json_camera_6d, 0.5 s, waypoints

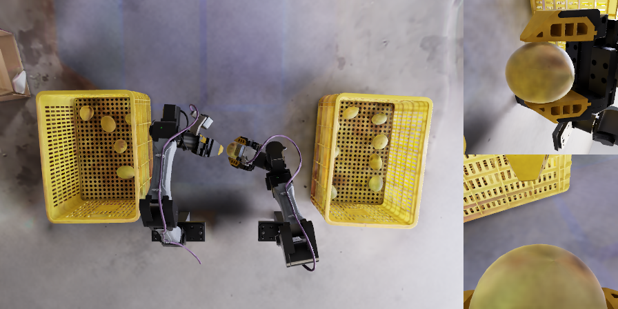R 9 -16 1248, -86 -32 39, 32 -94 -7, 58. L -63 -30 1191, 81 15 57, 52 24 -82, 83. Camera 1500, 0 14 -99
{"right": {"position": [0.009, -0.016, 1.248], "rotation": [-0.393, -0.065, -0.917, 0.321, -0.945, -0.071], "gripper": 0.058}, "left": {"position": [-0.063, -0.030, 1.191], "rotation": [0.257, -0.959, -0.119, 0.525, 0.242, -0.816], "gripper": 0.083}}

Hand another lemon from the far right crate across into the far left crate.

{"right": {"position": [-0.004, -0.017, 1.223], "rotation": [-0.343, 0.017, -0.939, 0.272, -0.955, -0.117], "gripper": 0.052}, "left": {"position": [-0.062, -0.026, 1.183], "rotation": [0.256, -0.958, -0.132, 0.517, 0.251, -0.818], "gripper": 0.084}}
